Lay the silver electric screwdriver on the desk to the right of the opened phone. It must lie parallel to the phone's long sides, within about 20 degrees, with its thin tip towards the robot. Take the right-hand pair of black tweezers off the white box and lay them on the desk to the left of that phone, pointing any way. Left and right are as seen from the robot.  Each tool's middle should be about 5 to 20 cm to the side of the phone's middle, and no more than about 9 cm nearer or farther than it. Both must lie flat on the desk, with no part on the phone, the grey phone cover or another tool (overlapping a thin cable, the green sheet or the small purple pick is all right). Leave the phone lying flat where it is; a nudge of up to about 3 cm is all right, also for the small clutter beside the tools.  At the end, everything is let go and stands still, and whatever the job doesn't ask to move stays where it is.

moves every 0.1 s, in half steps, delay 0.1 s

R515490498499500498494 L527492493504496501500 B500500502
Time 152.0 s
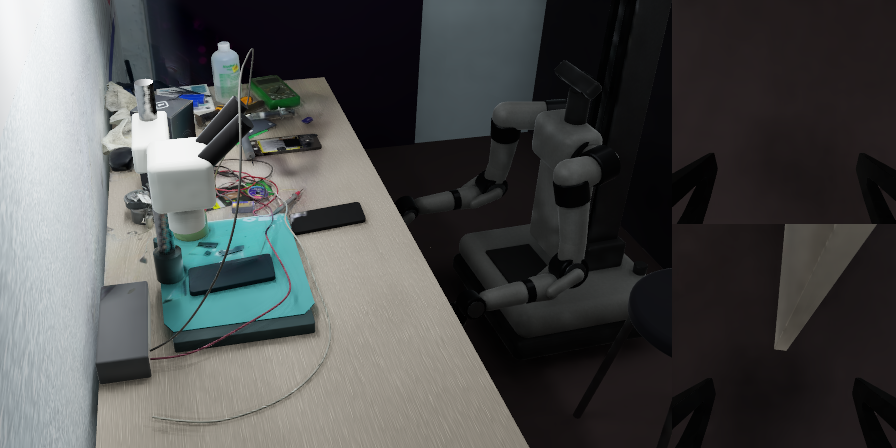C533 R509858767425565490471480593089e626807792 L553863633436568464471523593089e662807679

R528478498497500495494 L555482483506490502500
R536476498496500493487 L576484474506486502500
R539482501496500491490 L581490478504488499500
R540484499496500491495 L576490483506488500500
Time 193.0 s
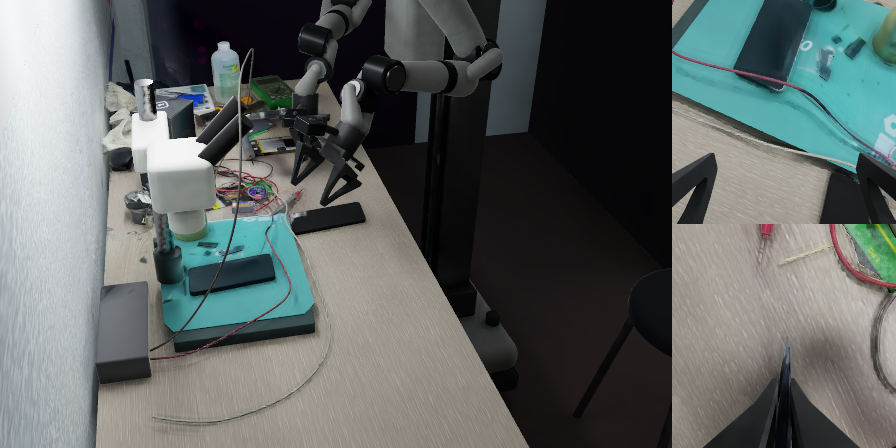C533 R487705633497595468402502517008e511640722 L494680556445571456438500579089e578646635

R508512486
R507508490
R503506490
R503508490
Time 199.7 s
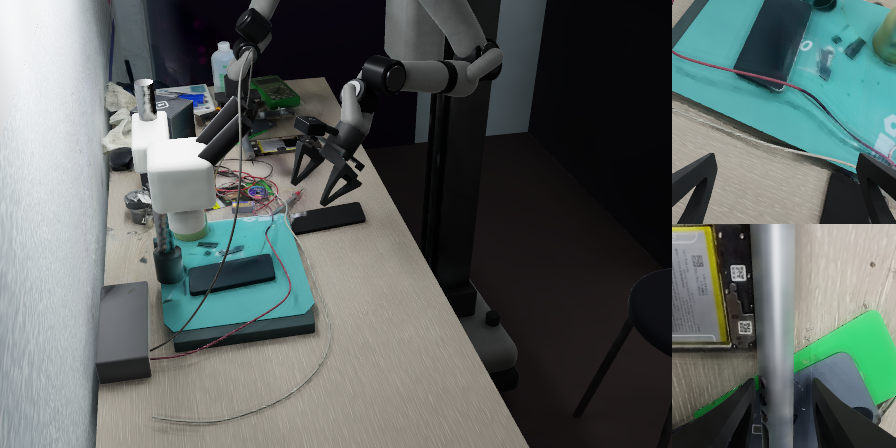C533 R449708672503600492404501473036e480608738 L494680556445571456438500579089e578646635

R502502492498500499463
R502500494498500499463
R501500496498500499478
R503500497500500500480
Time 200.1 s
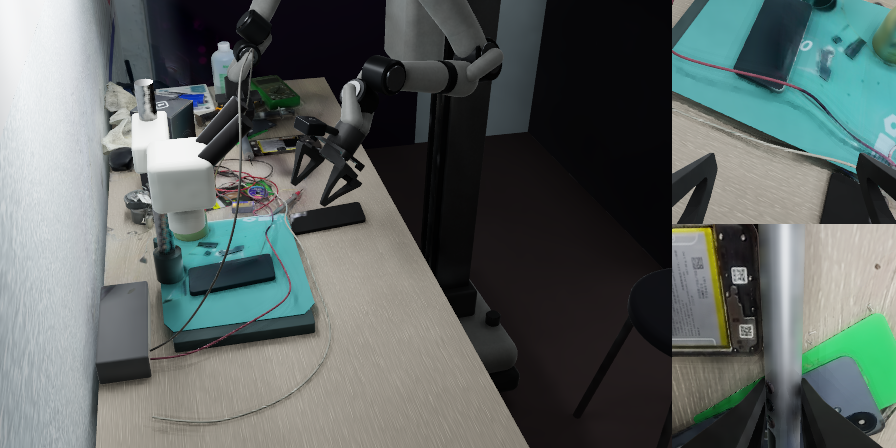C533 R449709671504600492404501473021e481608737 L494680556445571456438500579089e578646635

R503500497500500500480
R503500497500500500480
R501488498
R500476500
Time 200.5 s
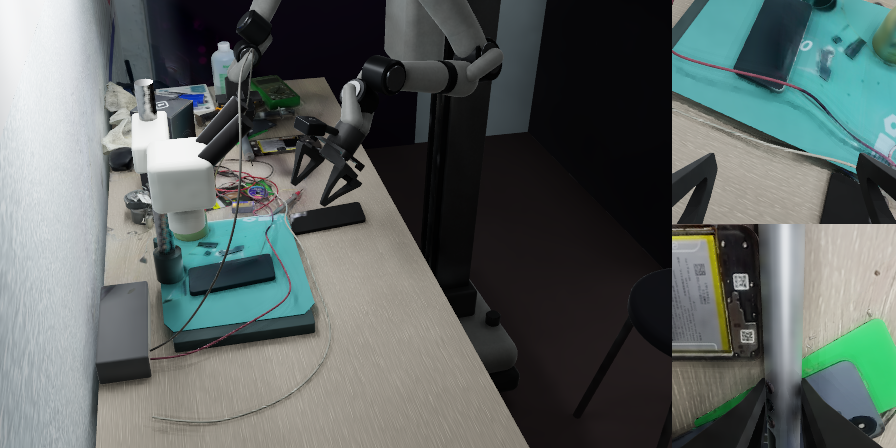C533 R449708671504600491404501473021e480608738 L494680556445571456438500579089e578646635

R499460502
R494448505
R494464507
R498484508
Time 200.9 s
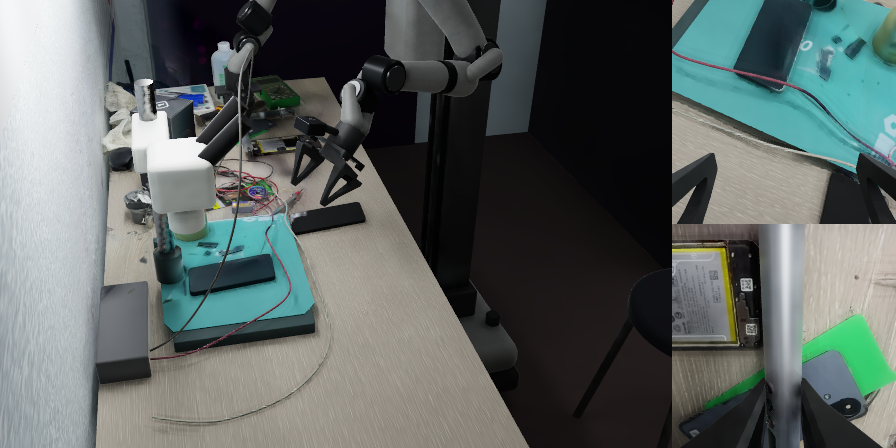C533 R448701670502600490404499472021e480605739 L494680556445571456438500579089e578646635

R504496507
R504498507
R503496503
R503496503
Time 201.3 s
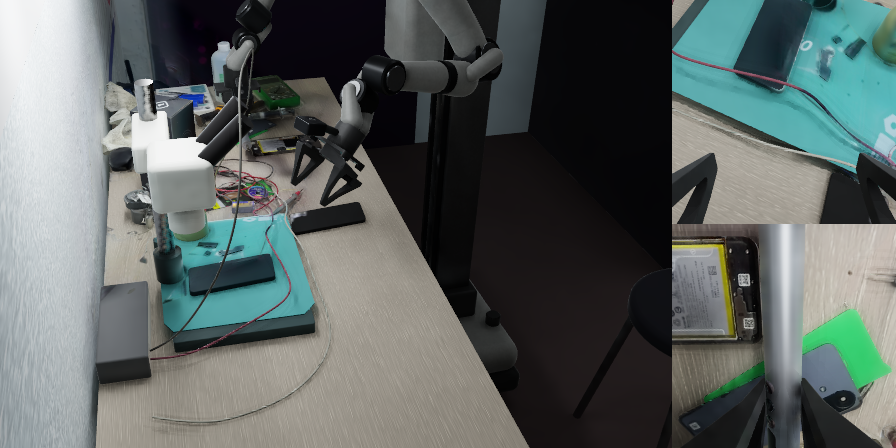C533 R449701670503600491404500473021e479604739 L494680556445571456438500579089e578646635

R501496502
R499496502
hold
hold
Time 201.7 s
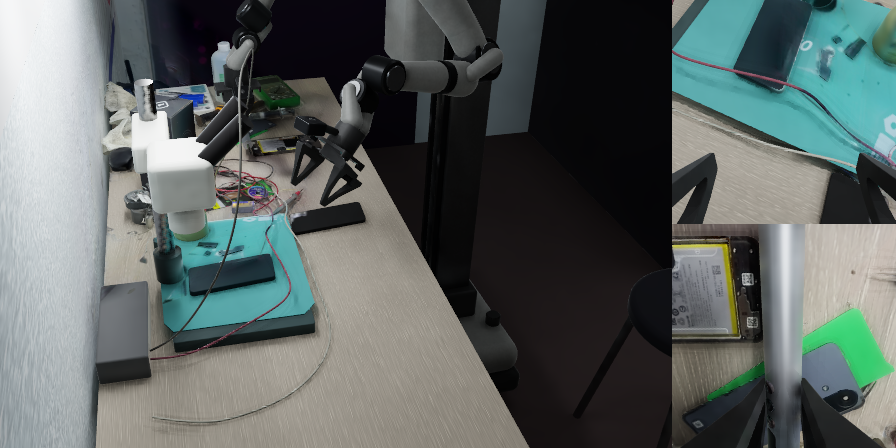C533 R449701671503600491404500473021e479603740 L494680556445571456438500579089e578646635

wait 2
R509498505500484500490
R518500509500468500490
R519500512498460499490
R511496512499460502490
R511494512499460502490
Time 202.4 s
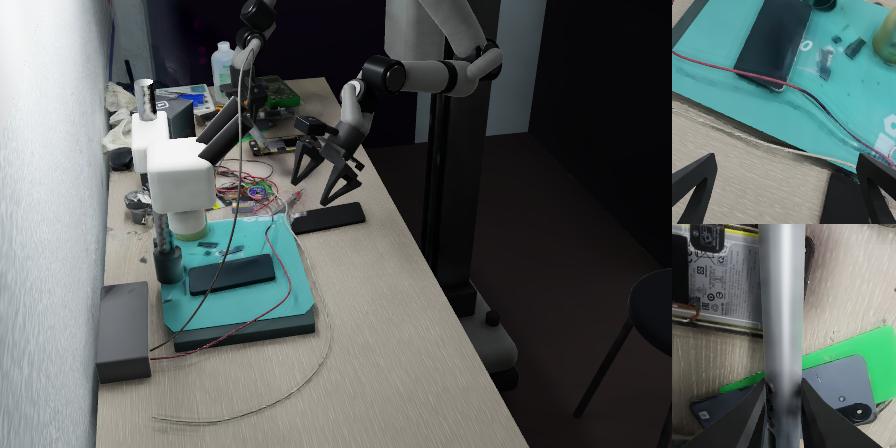C533 R454702673507599492413502450021e479600742 L494680556445571456438500579089e578646635

R514496508500460500490
R516496511500462500490
R516498511499462502490
R514498515499460502490
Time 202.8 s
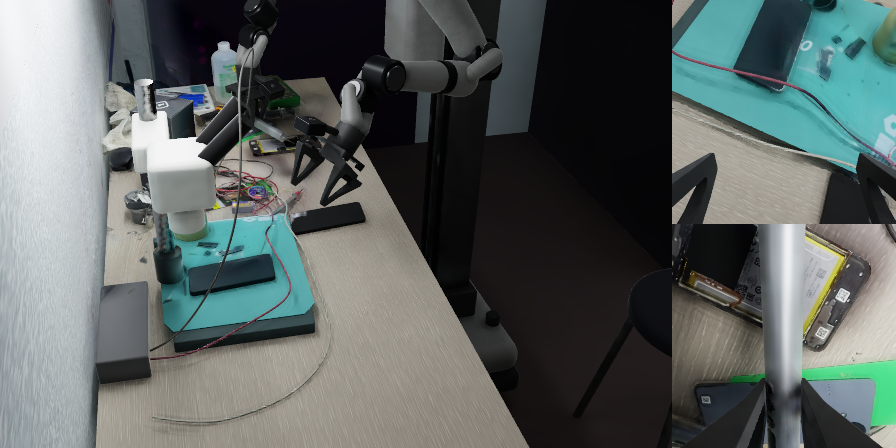C533 R459701674509599493431502428021e478595743 L494680556445571456438500579089e578646635

R515500513500460500490
R513498514500462500490
R513500514499462502490
R516500515500460500490
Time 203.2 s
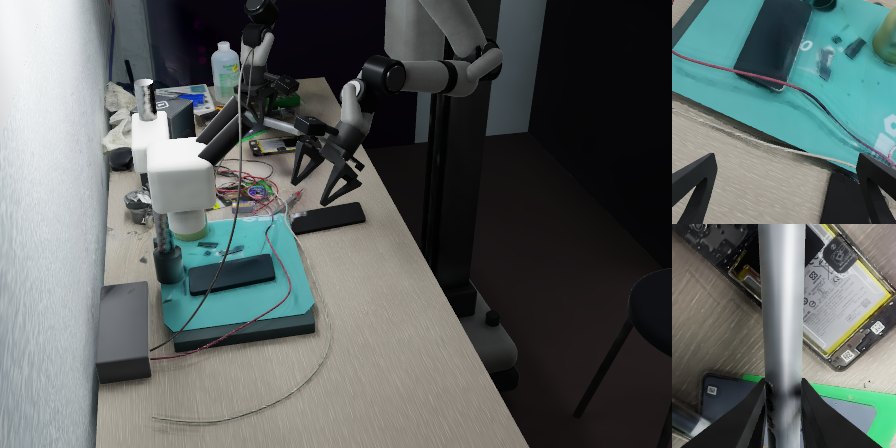C533 R463701676511599495453501412021e478592744 L494680556445571456438500579089e578646635

R517500513500460500490
R515498513499460502490
R516500511499460502490
R516500511500460500490
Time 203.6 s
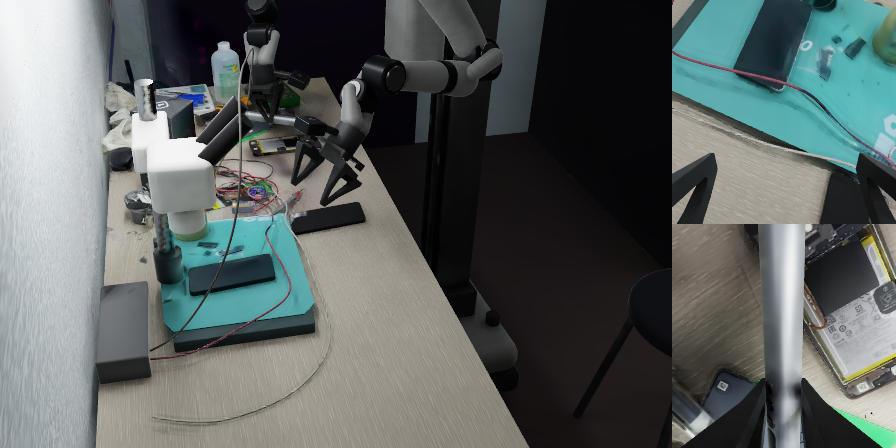C533 R468701680513599499480502402021e478590744 L494680556445571456438500579089e578646635

R515500506498462499490
R516498503498460501490
R519498506498460501490
R519500506498460499490
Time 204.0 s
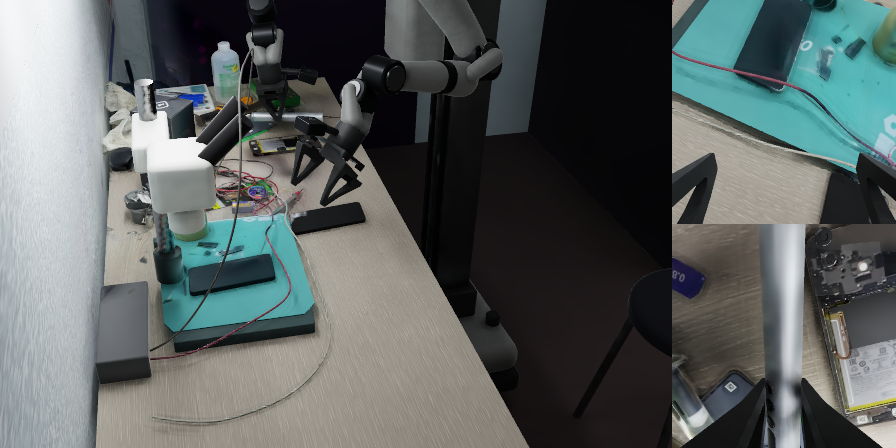C533 R472701683513599503507502400021e477588742 L494680556445571456438500579089e578646635

R515500504498460499490
R513504504498460499490
R514506502498460499490
R510516501498474499490
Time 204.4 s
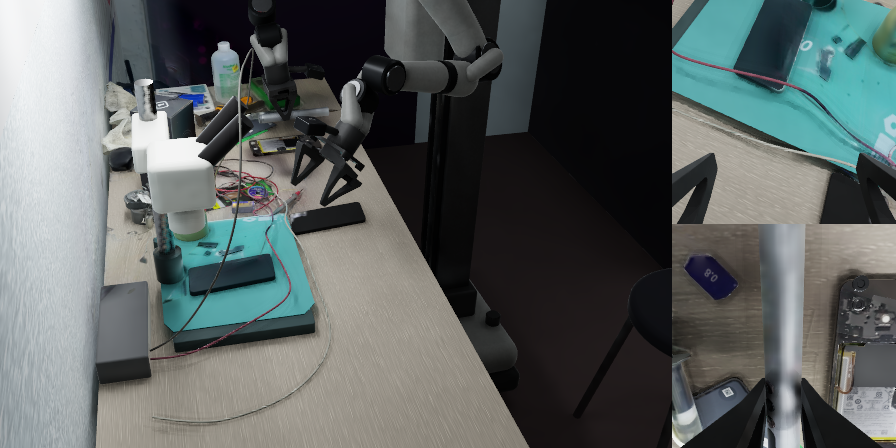C533 R475702684512599506534501406021e476587740 L494680556445571456438500579089e578646635

R507520498498488499490
R508522500500494500490
R516520501499494498490
R515514498
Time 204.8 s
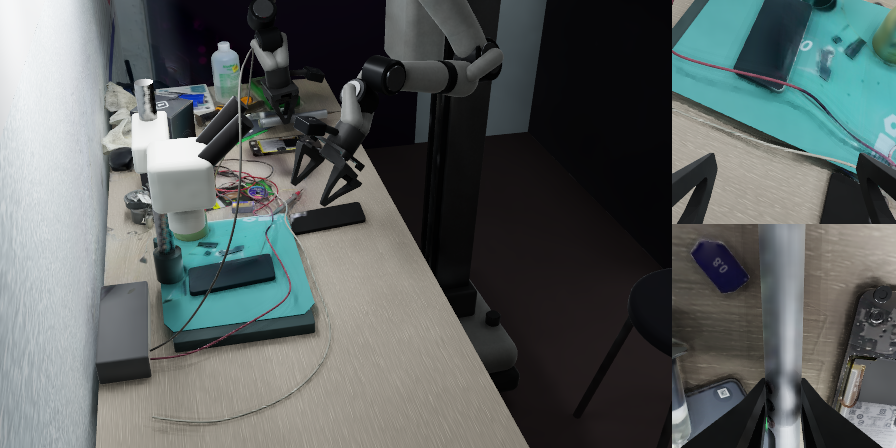C533 R475705685511599506540501408021e476588738 L494680556445571456438500579089e578646635

R507514498
R504516499
R507518498
R509518496
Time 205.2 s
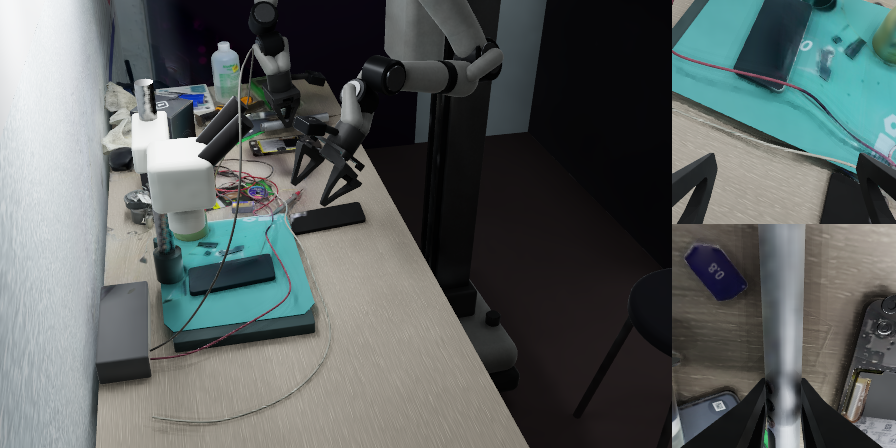C533 R475708685511599506540501408021e476590737 L494680556445571456438500579089e578646635

R507512496
R507506496
R506502495
R506502495
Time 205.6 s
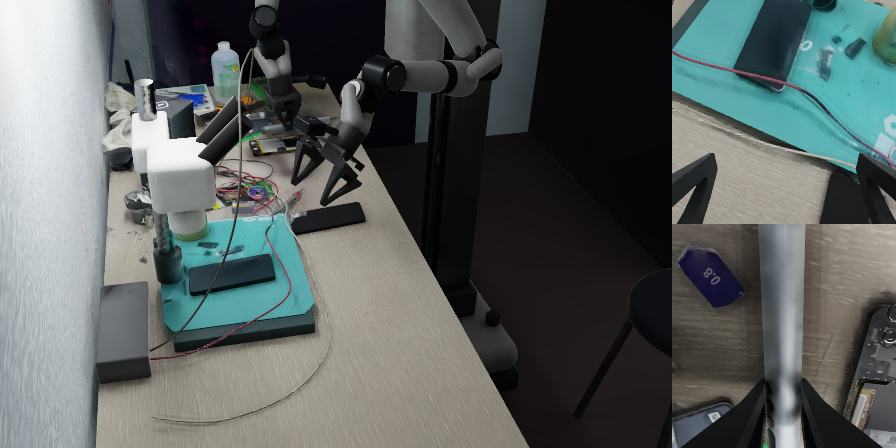C533 R476709685511599506540501409021e476591737 L494680556445571456438500579089e578646635

R505502497
R505502497
hold
hold
hold
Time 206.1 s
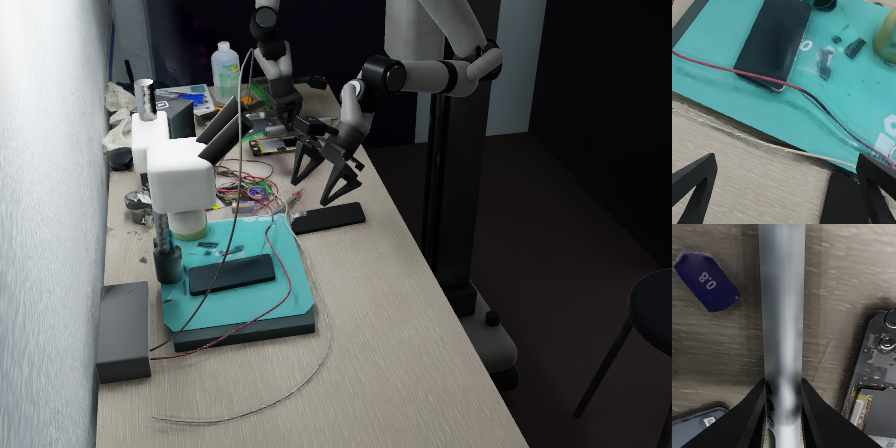C533 R477710685512599506541501409021e476592737 L494680556445571456438500579089e578646635

hold
R500498500500500500515
R500498500500500500515
R500498500500500500513
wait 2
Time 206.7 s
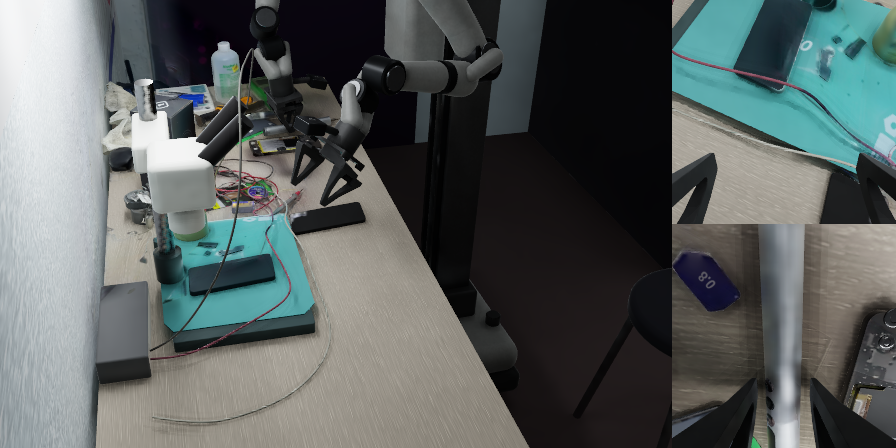C533 R476710685512599506541501409034e476591737 L494680556445571456438500579089e578646635

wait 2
R500480500
R500460500
R498432501
R489414509
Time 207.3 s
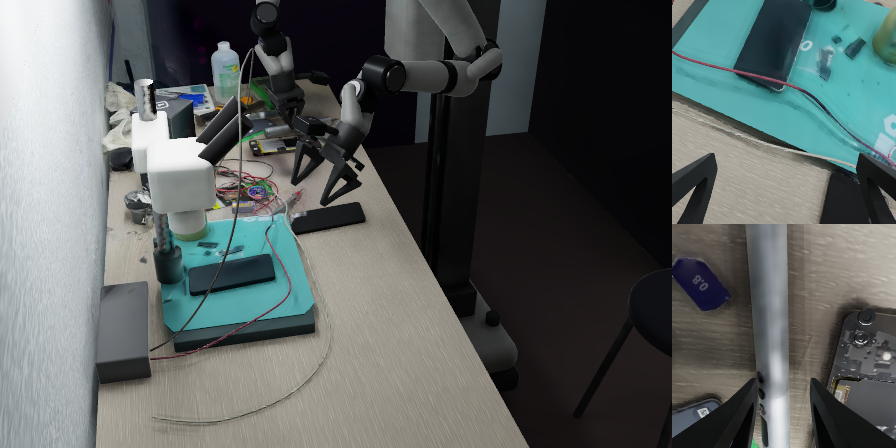C533 R477703683513599504541498409034e476587739 L494680556445571456438500579089e578646635

R492410512
R492412512
R494448513
R495482511
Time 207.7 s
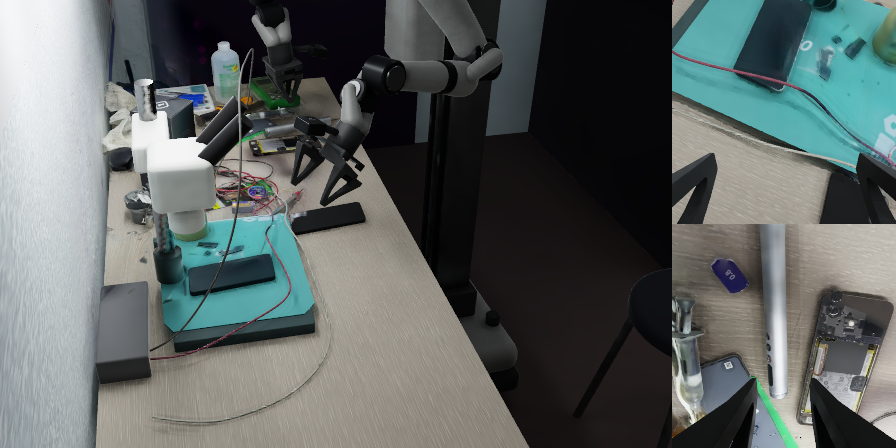C533 R476687683511599504542499409034e476577742 L494680556445571456438500579089e578646635

R501500511
R503500511
R503500511
R504502509
R501500504
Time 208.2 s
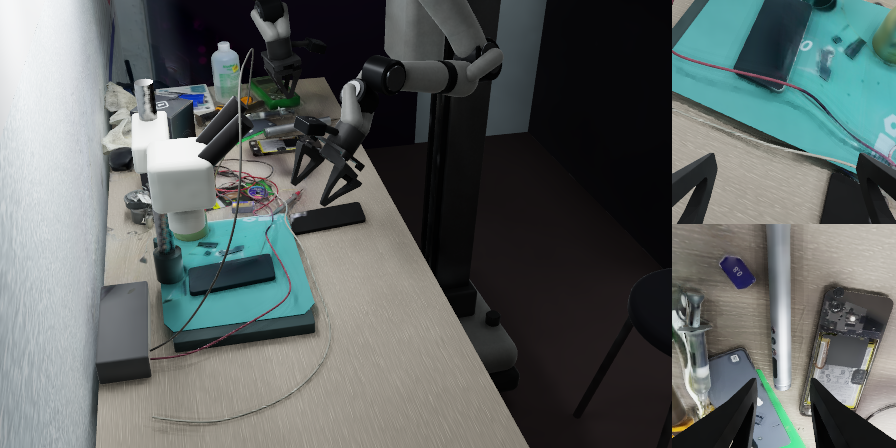C533 R476687684512599505541500409034e476575743 L494680556445571456438500579089e578646635

hold
hold
hold
hold
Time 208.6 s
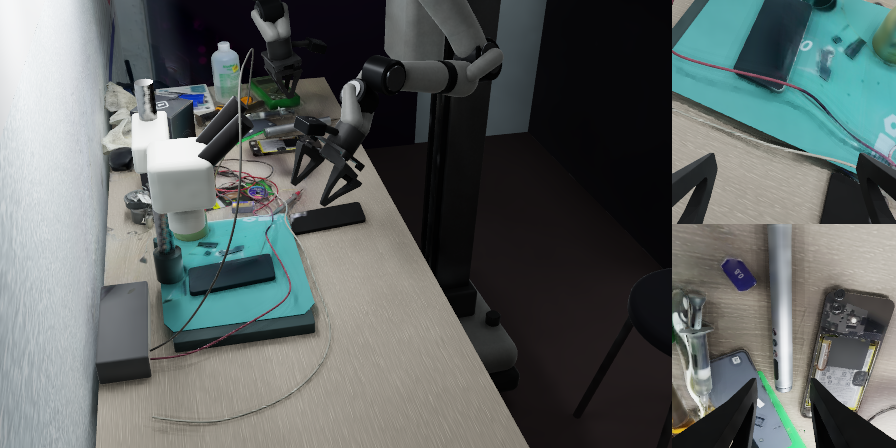C533 R476687684512599505541500409034e476575743 L494680556445571456438500579089e578646635

hold
hold
hold
hold
